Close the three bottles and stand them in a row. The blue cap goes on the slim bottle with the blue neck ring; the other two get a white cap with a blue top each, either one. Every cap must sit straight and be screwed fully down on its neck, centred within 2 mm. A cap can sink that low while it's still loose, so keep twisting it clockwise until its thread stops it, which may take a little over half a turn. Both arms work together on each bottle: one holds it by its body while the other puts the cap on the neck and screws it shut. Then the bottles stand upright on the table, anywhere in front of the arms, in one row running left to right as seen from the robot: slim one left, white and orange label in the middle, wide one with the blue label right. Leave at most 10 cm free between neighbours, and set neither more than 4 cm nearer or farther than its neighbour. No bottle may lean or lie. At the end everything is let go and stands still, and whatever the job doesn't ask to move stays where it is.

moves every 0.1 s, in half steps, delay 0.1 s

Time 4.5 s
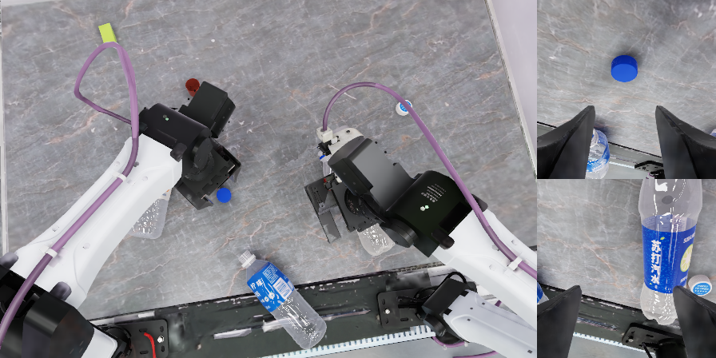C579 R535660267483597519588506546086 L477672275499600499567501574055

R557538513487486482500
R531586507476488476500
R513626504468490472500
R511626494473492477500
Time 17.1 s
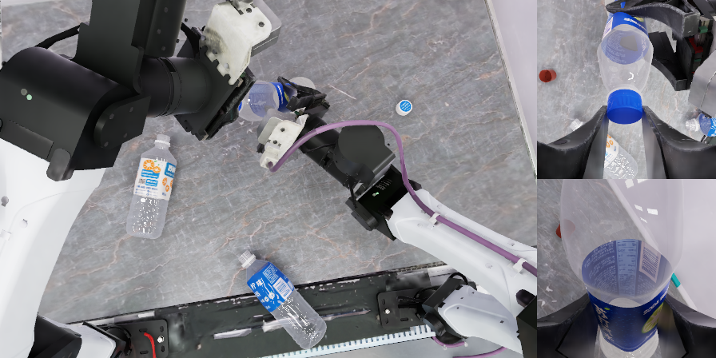C579 R499637310427514567543434561047 L487618297554576537562494422029

R494500497 L485464491509508497490
R496504499 L487468496509508497490
R500510502 L490474498509508495490
R503514505 L494478501509506495490
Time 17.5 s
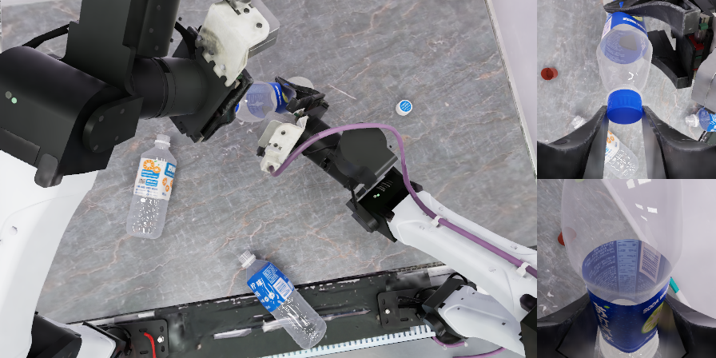C579 R498635309425511565543434561047 L486615295553576537561495421029

R505518505497502495490 L495482503509506495490
R505518505497502495490 L495482503509506495490
R505518505 L495482503509506495490
R505518505 L495482503509506495490
R505518505497502495490 L496482501507506495490
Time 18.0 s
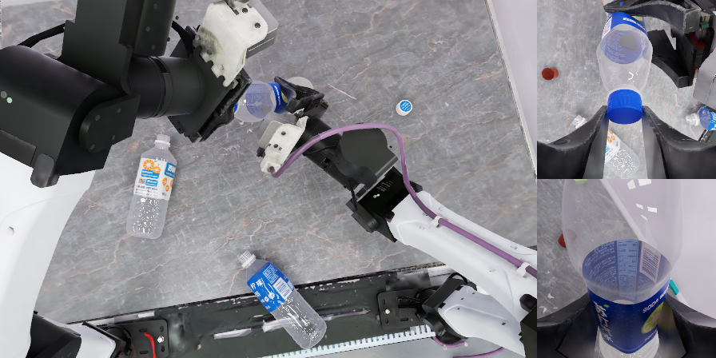C579 R498635309425511565543434561047 L486615295554576536561495421029

R505518505497502495490 L498484502507504497490
R507520505495504495490 L500486502507502497490
R507522505495504495490 L502488502507500497490
R507524505495504493490 L502490502
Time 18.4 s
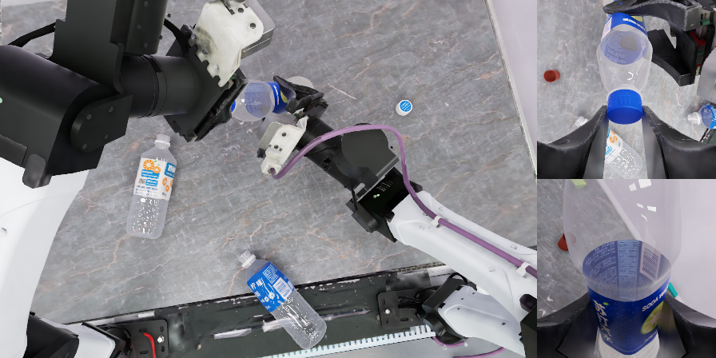C579 R497634309424509564543433561047 L485615295555575536559496419029

R507524505493504493490 L502490502
R509524508493504495490 L501490504
R507524505493504495490 L501490504
R507524505493504495490 L501490504
R507524505493504495490 L502492502
R507524505493504495490 L502492502
R507524505493504495490 L502492502
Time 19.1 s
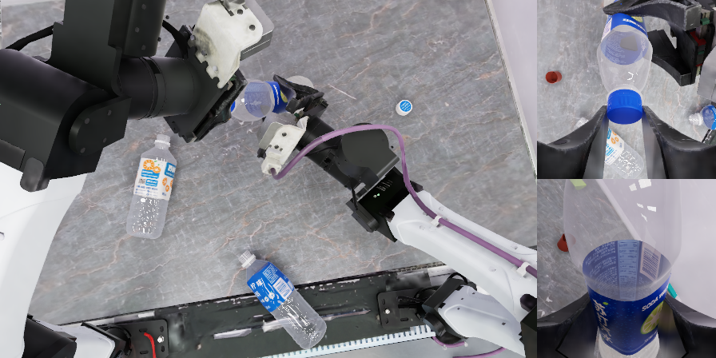C579 R498633309424509564543433561047 L486614295556574537559496419029

R506524503493504495490 L500494500
R506524503493504495490 L500494500
R506524503493504495490 L500494500
R506522503495504495490 L500494500
R506522501495504495490 L500494500
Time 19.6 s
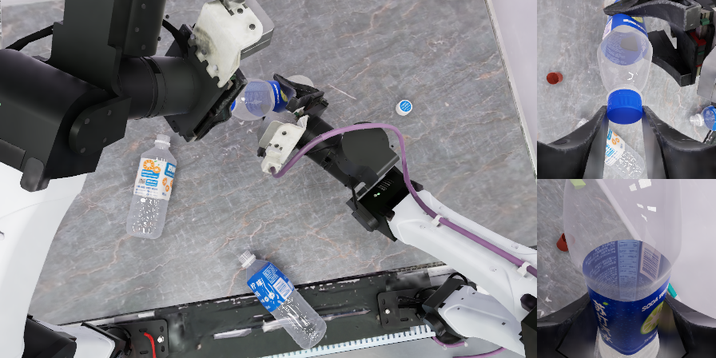C579 R498634309424510564543434561047 L486615296556574537559497419029

R506522501495504495490 L500494498
R506522501495504495490 L500494498
R506522501495502495490 L500494498
R506520501495502495490 L500494498
R506520501495502495490 L500494498
R506518501495502495490 L500494498
R506518501497502495490 L500494498
R506518501497502495490 L500494498
R506516501 L500492498
R506514501 L500492498
R504512501 L500494498
R504512501 L500494498
R502512498 L500494498
R502512498 L500494498
R502512498 L500494498
R502512498 L500494498
R502512498 L497500493500500500526
R502512498 L494504489500500500526
R504510501 L484500475496502501525
R499462508513500510490 L472516459483504507500
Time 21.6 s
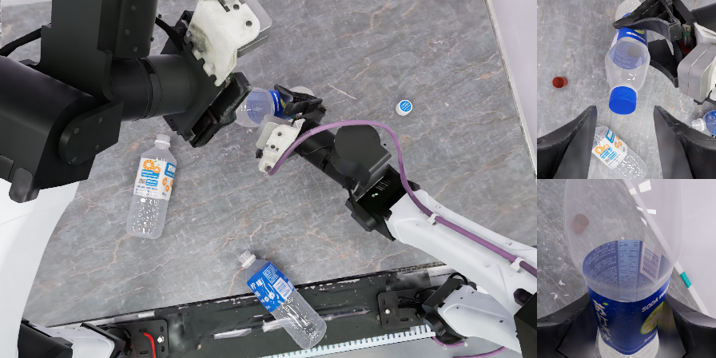C579 R499645308426523563537437568047 L486609296558570542559500419053

R478400537518500537490 L457520450474488508532
R462390557511500555490 L446514447470472507532
R426384593504504563490 L458532436457444505523
R391374622501506569490 L473552429444418505500
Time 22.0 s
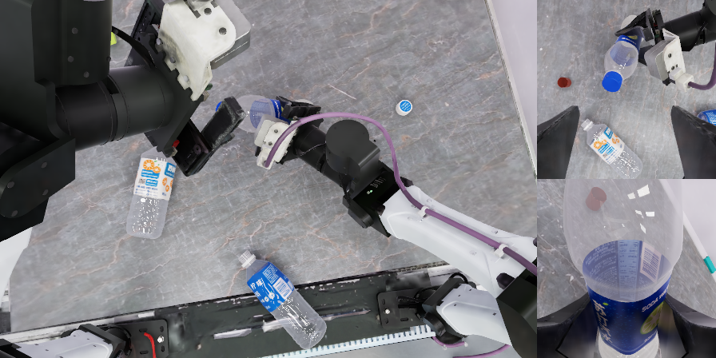C579 R499652310427530562538443573047 L483600290560565547562500422084

R361360631505506570490 L504604415428406506500
R353354628507508570490 L530656404414402508500
R355364620505510568490 L540692395407400511500
R352376612501510565490 L536692392413398514500
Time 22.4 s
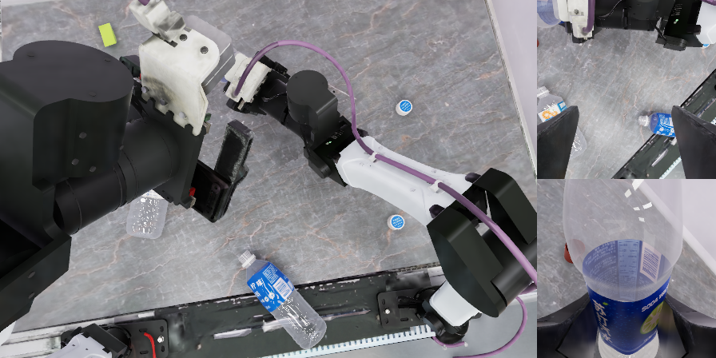C579 R480649332426520565554461574047 L488605273547573550585477453085

R351398605498510564490 L533680388422400518500
R354414602496510564490 L531668387430402517500
R370438590495512570490 L529664385434404520500
R386454577494512574490 L527666385436406522500
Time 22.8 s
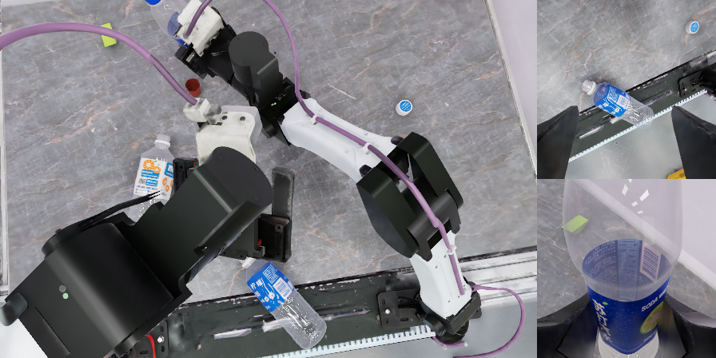C579 R458650349427510568565479573047 L499624254533587537594466496085

R426474545500508563490 L527664387439408524500
R456482523506506550490 L527666387441410525500
R481470507512502538490 L527668387443412529500
R486494500511500530490 L527674385444416531500
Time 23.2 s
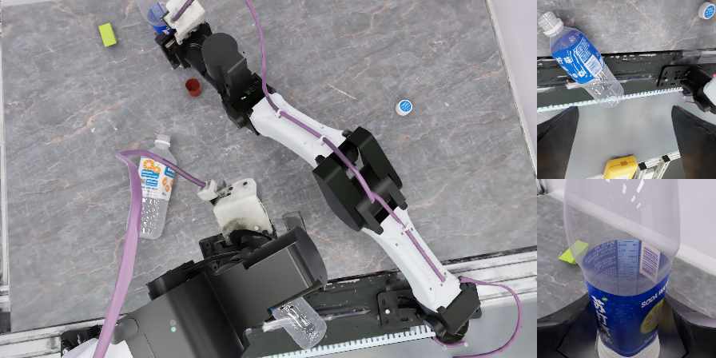C579 R450658356430502572571493570047 L506637238526593525589467533085

R485506495508498524490 L511664396451432537500
R485518493505496517490 L493650410459446540500
R485518491502496512490 L475616445471464540500
R485518491501496508490 L462590471482476538500
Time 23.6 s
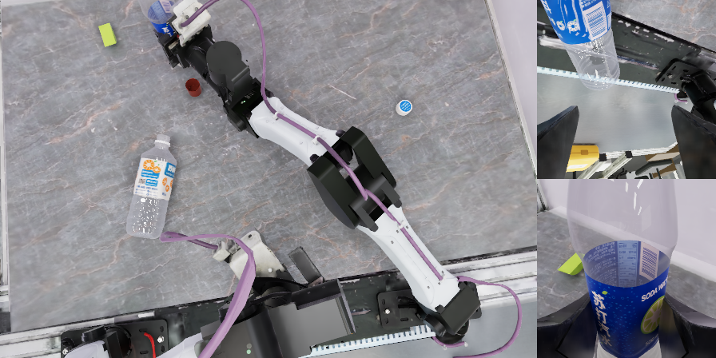C579 R450658356432493573573495568047 L514652223520597511576477561085

R486518490499496506490 L454578486488486539500
R487520490497496506490 L447576489489492541500
R486520490497496506490 L443576489491494543500
R486518490497494506490 L441578488491496543500
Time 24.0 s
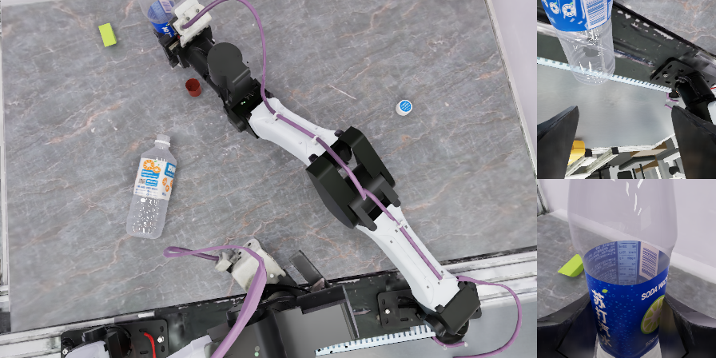C579 R450658357432492573573495568047 L517653222521597509571479567085

R487518490497496506490 L441574488491498541500
R487520490495496503490 L447556489494500536500
R489518490494496501540 L459530493496500526500
R489518490494494499540 L472510497499500516500
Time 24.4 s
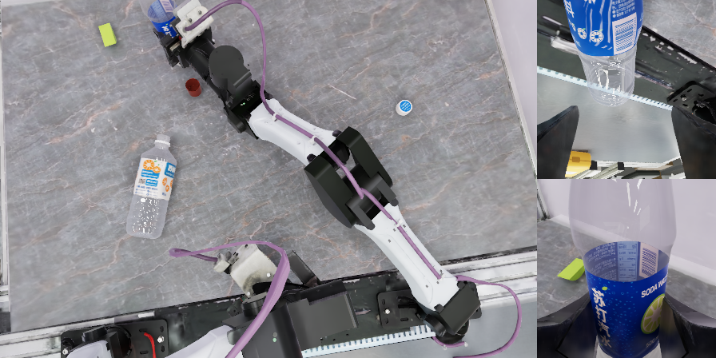C579 R450658357432489573574496568048 L512662220509599505572490568085

R488518488494494497537 L480502497500500510500
R495472495506498503500 L490498498
R503410509518500513500
R504402511520502513500 L504496501
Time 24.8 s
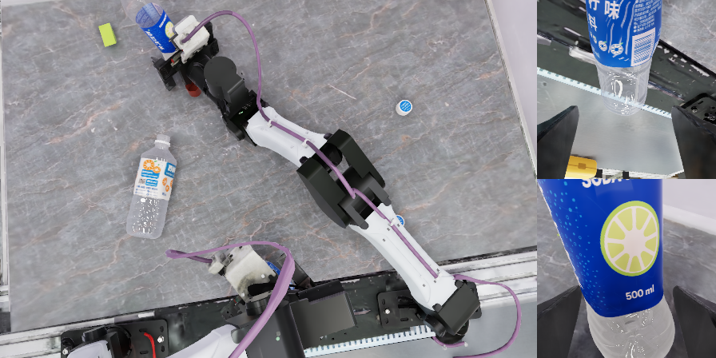C579 R448673354430502571571500570086 L509663220503600505573495568085

R504404511518502513500 L506496503
R511406506515502509500 L508496503
R518410499509502506500 L508494501
R541412472497502491500 L508494501
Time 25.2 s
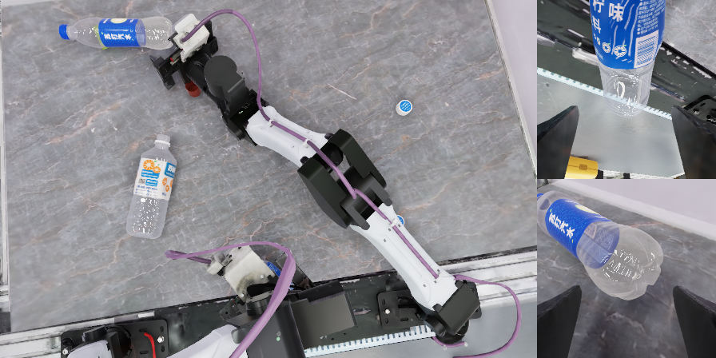C579 R448670353430501571571500570086 L508663220502600505573495568085

R559422449483502479500 L508494501
R579432424474496463469 L508496501
R587434413469490452469 L504498501
R607454416469480440477
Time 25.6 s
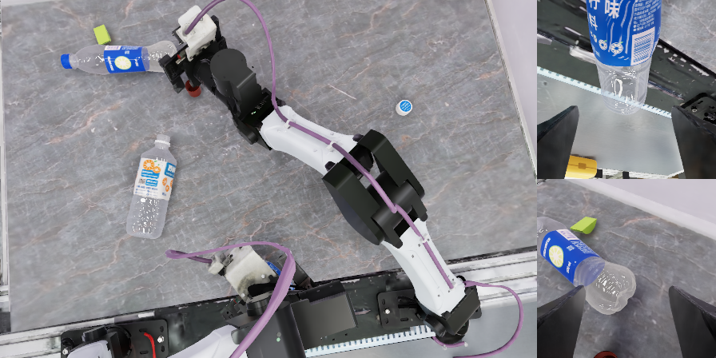C579 R456658344429513569570499571067 L509662220503600505573494568085

R626484423467474430500
R658526437464472421500
R684556443459470414500
R696576443457468414500
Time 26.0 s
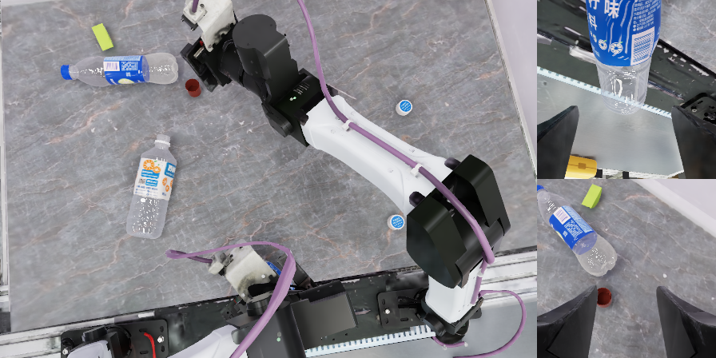C579 R472643335429537560561490579055 L509662220503600505573494568085

R698576439457466416500
R694564439460466423500
R688544440465464429500
R686528443468462434500
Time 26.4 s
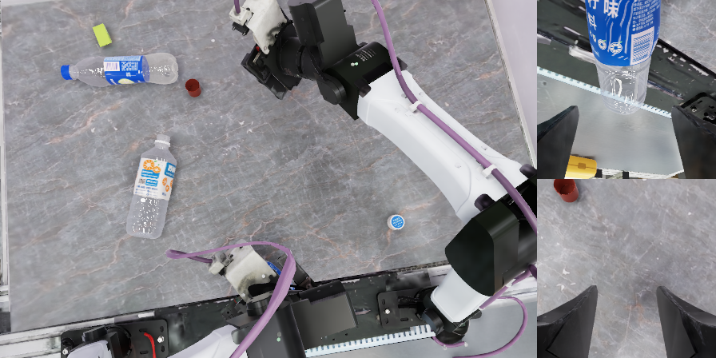C579 R501651331443571543547485587055 L509662220503600505573494568085

R687520446468462436500
R687522450468462438500
R688528452468464438500
R690546456466464436500
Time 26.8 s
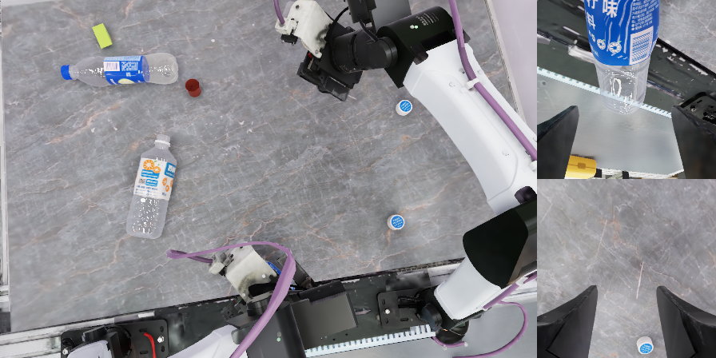C579 R527652327460588527531485594055 L509662220503600505573494568085

R691562462464466433500
R687580470462466435500
R682598475460468437500
R654600475460474447500
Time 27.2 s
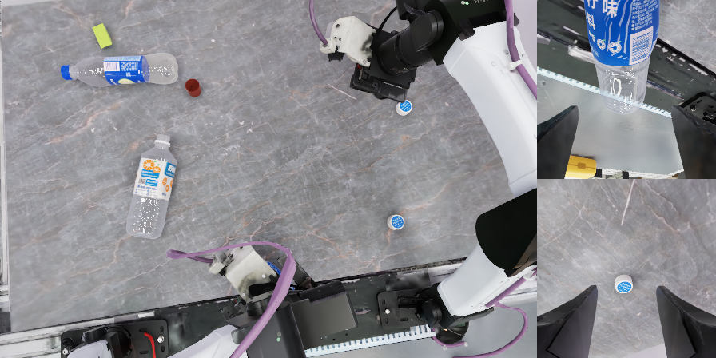C579 R556658325485598513515489598055 L509662220503600505573494568085

R626592474462480457500
R580568471468484470500
R548552467473488479500
R526542468476492486500
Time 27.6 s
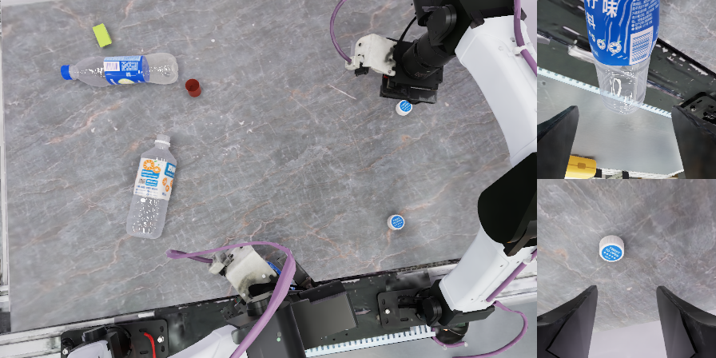C579 R570665326499600507508493599055 L509662220503600505573494568085

R519538469477494490500
R517536468477496492500
R515536468477496492500
R513534470479498492500
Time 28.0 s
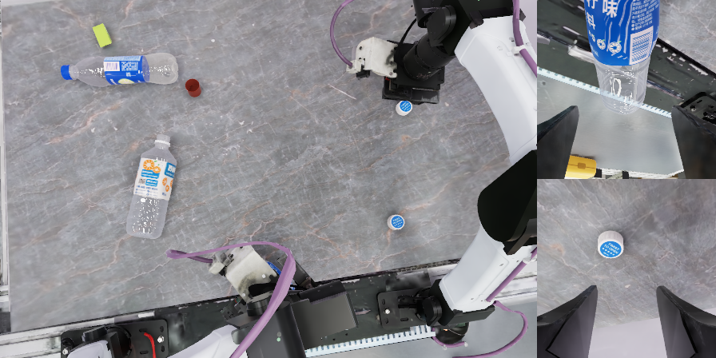C579 R570667325500600505506495600055 L509662220503600505573494568085

R508526475485498495500
R507512485490500496500
R503498494
R500494502
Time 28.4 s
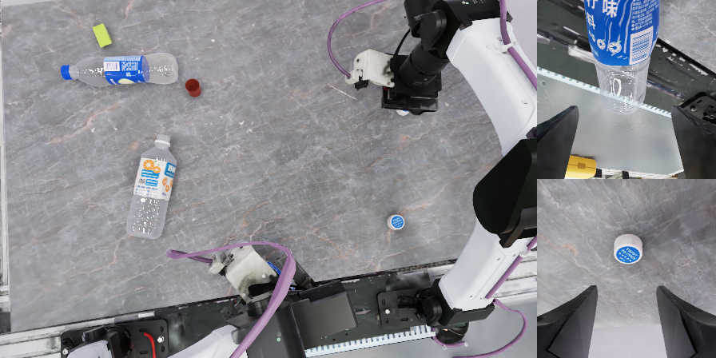C579 R572670322503600497505503600055 L509662220503600505573494568085

R499494506
R499496508
R499494508
R497496508
R499496508
R497496508
R499496508
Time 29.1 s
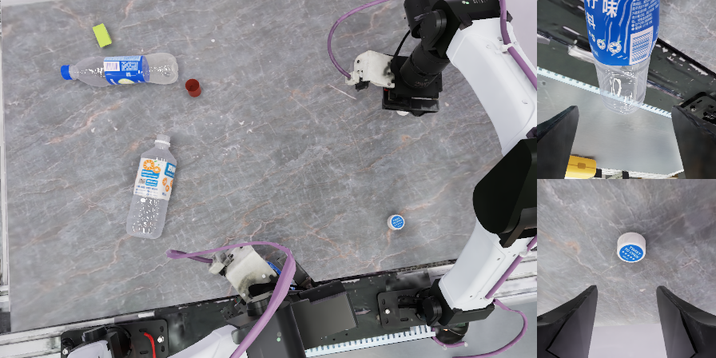C579 R572670322503600496505504600055 L509662220503600505573494568085

R497498506
hold
hold
hold
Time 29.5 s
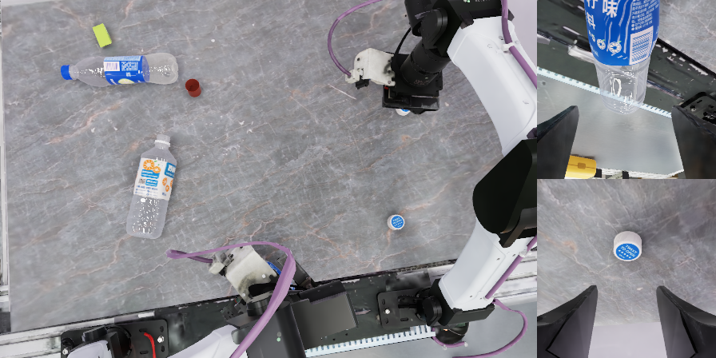C579 R572670322503600497505503600055 L509662220503600505573494568085

R499510506504500501500 L502514500500502502500
R496520513506500501500 L506528501499502504500
R494550509 L504574499497502518500
R493580503 L503618496493502531500
R498588489496500499500 L497628493492502535500
R500580488494500499500 L493612493495502532500
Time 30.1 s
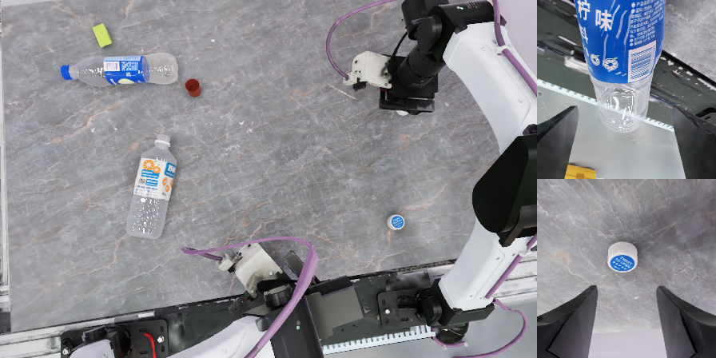C579 R571677322503600497505502600055 L510676220491600502573505568085

R499548494 L494560497499502516500
R498524498 L498524500501500506500
R498510498 L497506504
R499508494 L495504503
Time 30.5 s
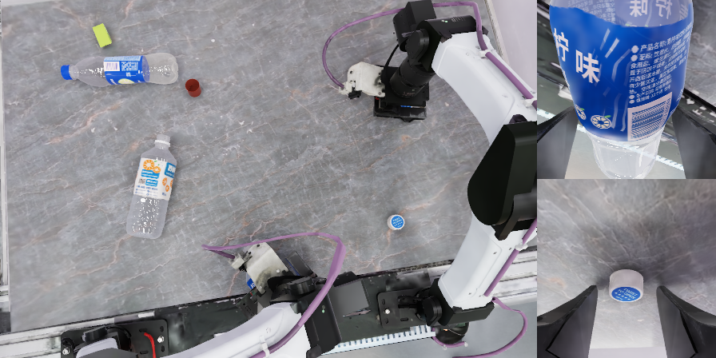C579 R571682323503600497505503600055 L510683219485599500573511567085

R499508492 L493504503
R500508490 L493504503
R500508490 L493504503
R499504494 L493504503
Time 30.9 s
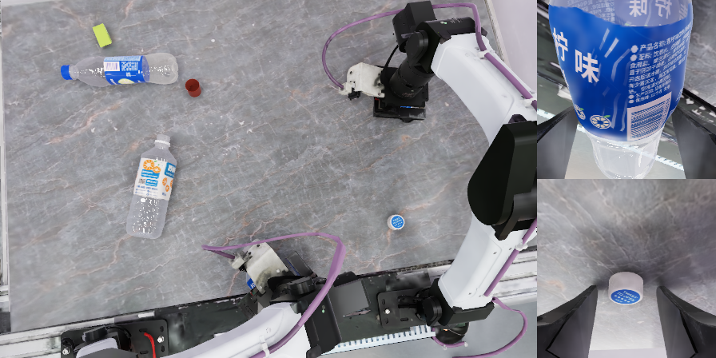C579 R571683323503600497505503600055 L510683219485599501573510567085

R499504494500502502460 L494504501502500502460
R499504494500502502460 L494504501502500502460
R500502490495502503460 L494504499500500502460
R498502486493502503473 L494504499500500502460
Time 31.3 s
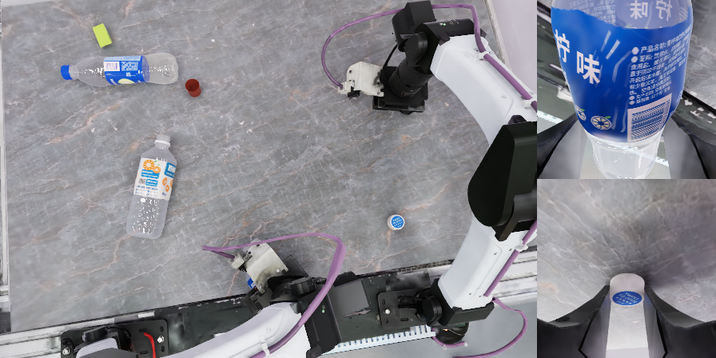C579 R572683324504600500505499600029 L510683219485599501573510568063

R498502486493500503472 L496504499500502502460
R496502487493500503472 L496504499500502502460
R497488481491498503490 L496504499
R498474477489496502490 L496504499
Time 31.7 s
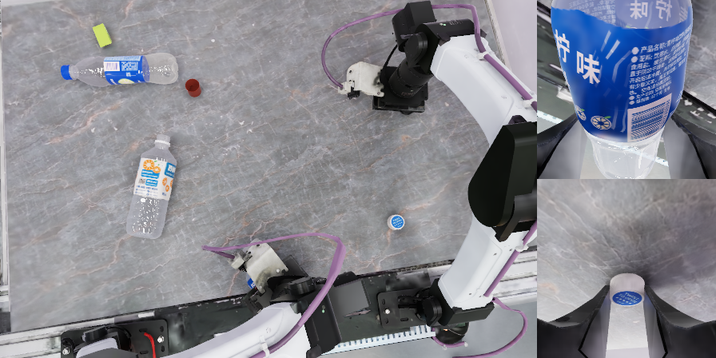C579 R571683324504600500505500600029 L510683219485599501573510568063

R486430486503478509490 L484490497499502506490
R474386496516458513490 L472476495498502510490
R448344498534440518490 L463444506513520510490
R423312498549430522490 L455414517527536510490
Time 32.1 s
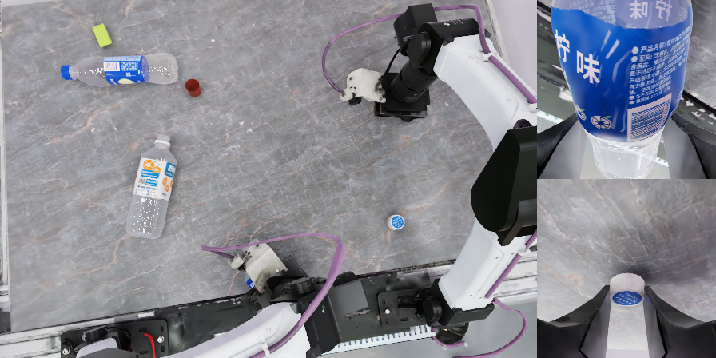C579 R569676318498600496495504600029 L508682219482598501573512567063

R397310487553424523490 L453388539537552506490
R382326479551424523490 L458368556545562499490
R379346474547426520490 L456370580549566498490
R380360468544428517490 L450382597550568502490
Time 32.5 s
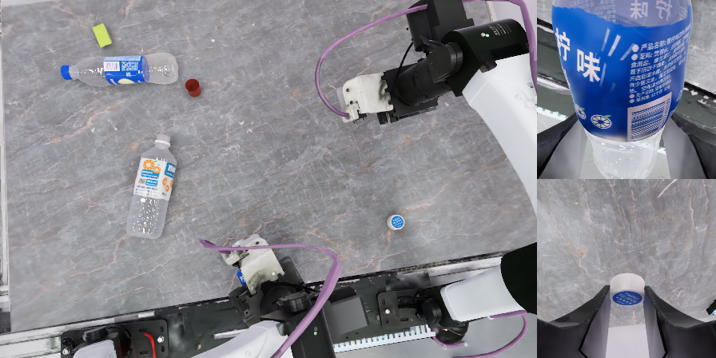C579 R553650312484597515463480591029 L501669225483596523587504548063

R378360464546430518490 L449396611552568506490
R375354461547430520490 L448408621553566509490
R373344461551430523490 L448422633557564511490
R371336461555430525490 L455430637559564512490
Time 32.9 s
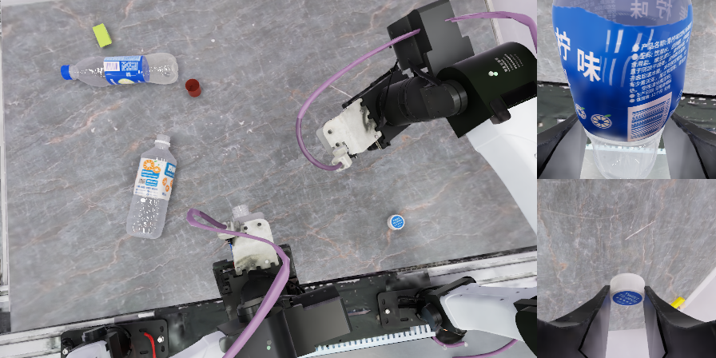C579 R537637303471594519441467573029 L495658237491589545597499524063

R371330461556432527490 L470434643561566510490
R371328457558432530490 L484434649563566510490
R389344461552442527490 L495432655565564509490
R406360468546452526490 L504428659567562509490
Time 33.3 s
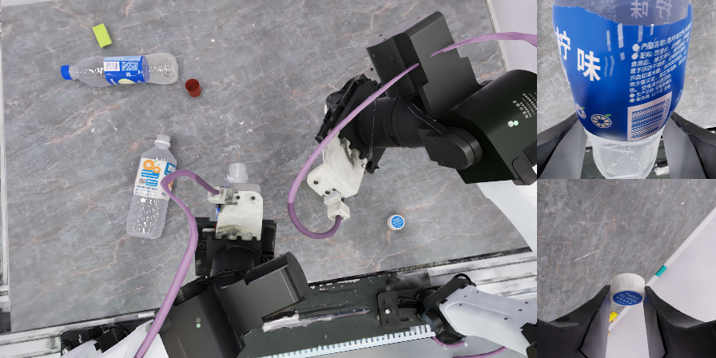C579 R519620294454586522426449544029 L486653255500577564600504495063

R441394486537470520490 L514424660569562509490
R467416501530484515490 L522420662572562508490
R484434510526492512490 L531418657572564508490
R488434512524494512490 L538412652574566506490
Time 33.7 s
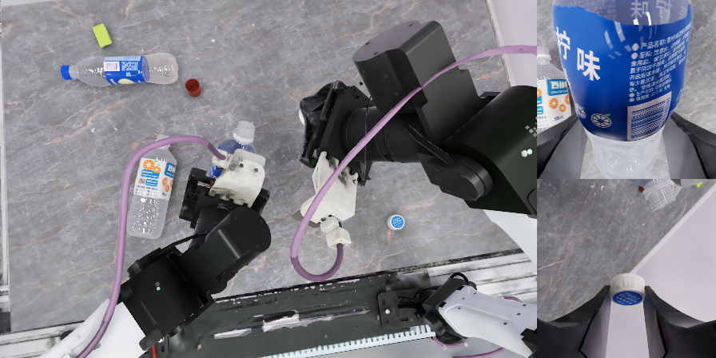C579 R511613290446582521424442529029 L481651278513559579593520470062

R488434512524496512490 L545408643576568504490
R488434512524496512490 L549410636576568506490
R490442513522496512490 L547414619576568508490
R494456511519498509490 L548408605578566507490
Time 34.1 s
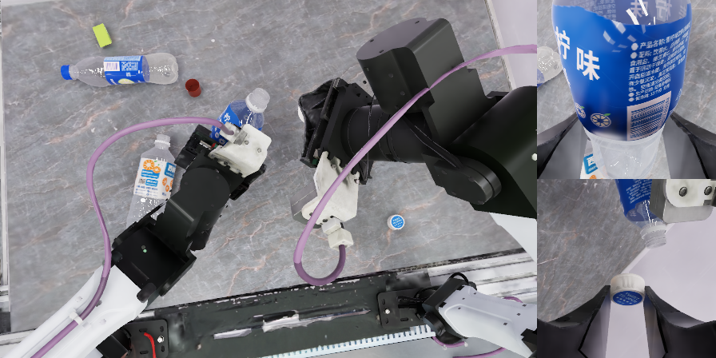C579 R510609290444579524425439524029 L482649297531542585581536453062

R496472512513500506490 L548406581580566507490
R496488512508502503490 L547404562580564505490
R498498512 L538412539568556503490
R499504508 L529420523559544501490
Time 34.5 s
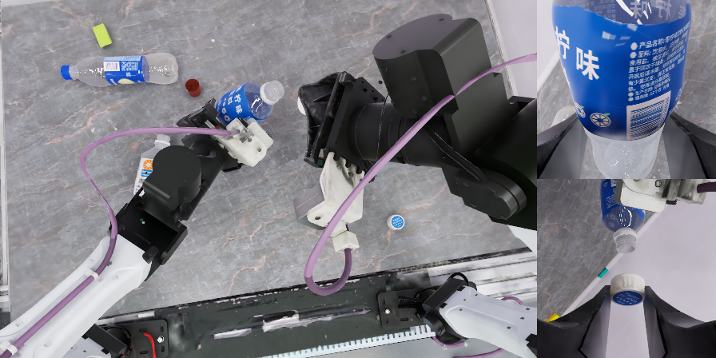C579 R510605291441576528427435520029 L484648307548528583566551445062

R501506504 L525422510547532498490
R502508502 L523428506537522494490
R500508500 L519436505530516491490
R500508500 L513442506524512490490
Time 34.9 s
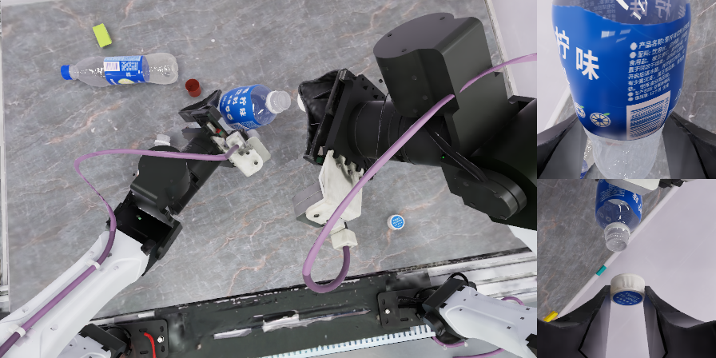C579 R510604291441575529427435520029 L487644308558519579557560444062

R500508500 L511448508522510491490
R500508500 L509450508520508491490
R500508500 L507454507517506493490
R500508500 L505460505513504492490
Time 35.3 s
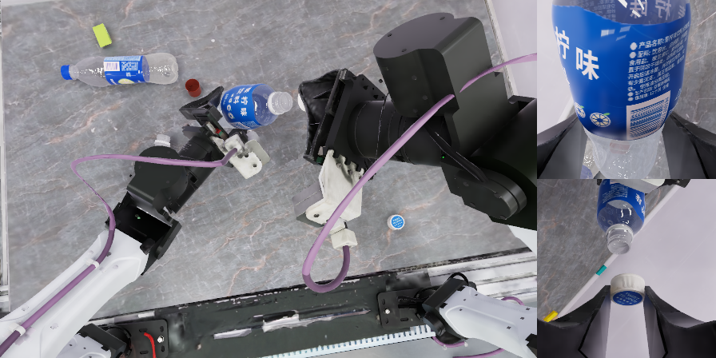C579 R510604291441575529427435520029 L488642308561514578556562445062

R500508500 L503470505511502494490
R500508500 L501478504507500495490
R500508500 L500486502
R500508500 L500494502
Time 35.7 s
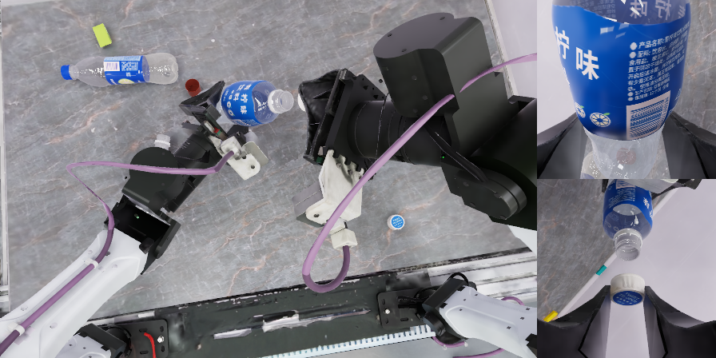C579 R510604291441575529427435520029 L488638309562509578557563447062

R500508500
R500508500
R500506500
R488514502496498497490
R477520504497496495490
R473524506497496495490
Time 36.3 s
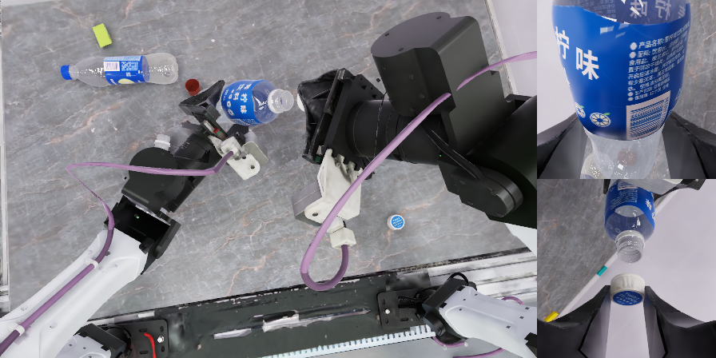C579 R509606292442576528426436520029 L488638309562509578557563447062

R472522508
R478514511504498501490
R480510511506498503490
R473524514506498501490
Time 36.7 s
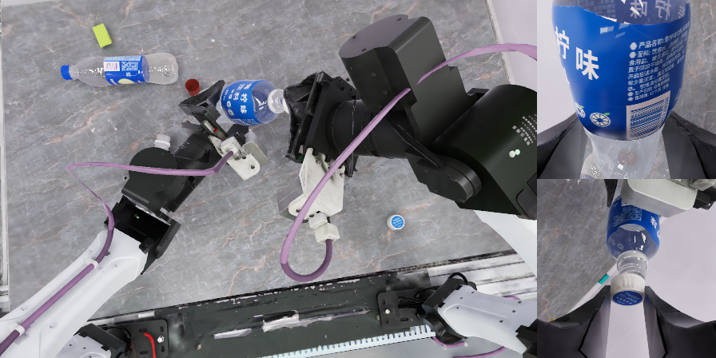C579 R505610292443578525424438520029 L488638309562509578557563447062

R465532517508498501490
R469528513 L500494500
R479520507 L500492500
R488510500493506503490 L504484501
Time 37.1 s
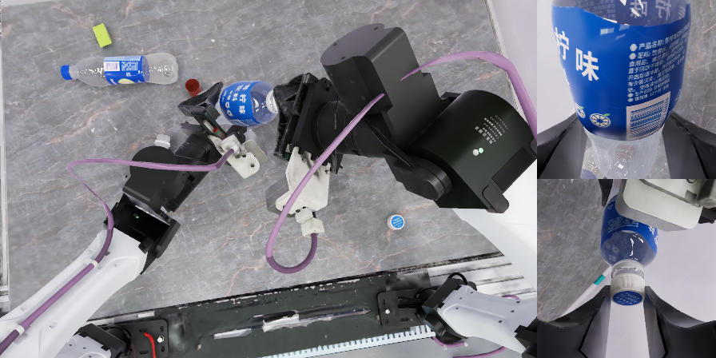C579 R502614295442577528424437517029 L487640309561512579557562446062

R492510497485514506490 L506482501507502497490
R495514495472530510490 L506482501507502497490
R495516493459542514490 L506482501507502497490
R493516491453552517490 L506482501507502497490
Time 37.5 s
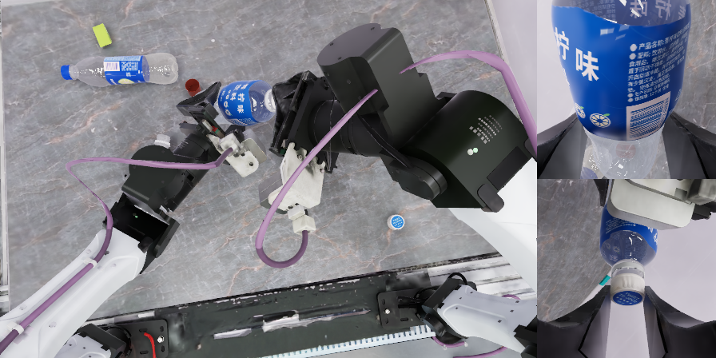C579 R502614295442576529428436526029 L487640309560512579557562446062

R494516489446556518490 L506482501507502497490
R491510490446558518490 L508482499507504497490
R489506494444558519490 L509482497507504497490
R489508494459542514490 L508482499507504497490
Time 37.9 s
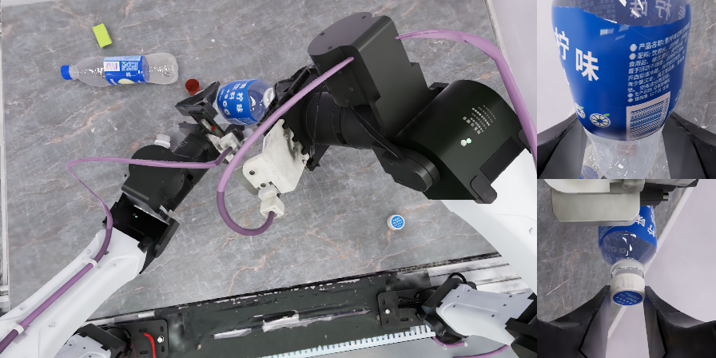C579 R501613296442577529445438556029 L486640310560512579558562447062

R491508492472526510490 L511484498505504497490
R493510491483512503490 L511486496505504497490
R491510492489506502490 L511486496505504497490
R491510492492502501490 L511486498505504497490
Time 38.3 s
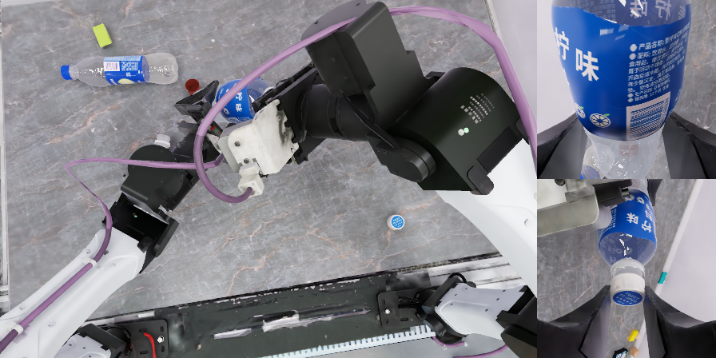C579 R501613297443577529458442570029 L486640310559512580558563448062

R491512492492500499490 L509488495
R491512494494498499490 L509488497
R493512495494498499490 L509490497
R493512495 L509490497
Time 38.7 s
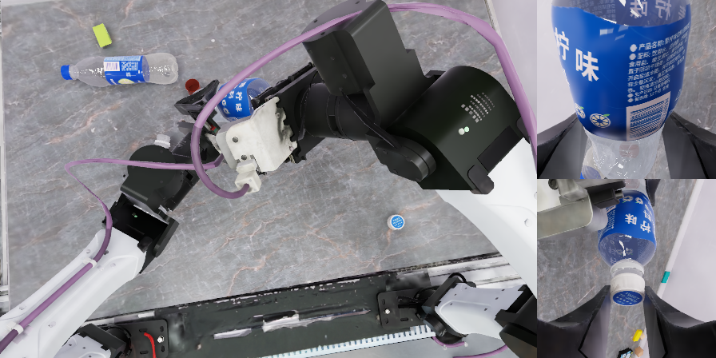C579 R500613297443577529459443571029 L486640310560511580558563448062

R493512495 L509490497
R495512495 L509490497
R495512495496496497490 L509490497
R495512495496496497490 L507490497
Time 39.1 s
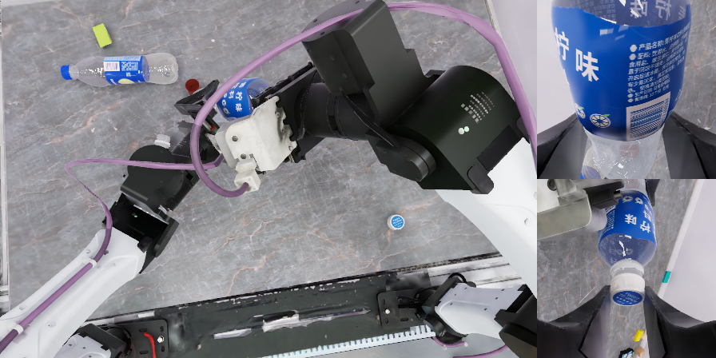C579 R500613297443577529460443572029 L486640310560511580558563448062

R495512495496496497490 L507490497
R493514495496496497490 L507492497
R493516495496496497490 L507494497
R494516497496496497490 L505494497
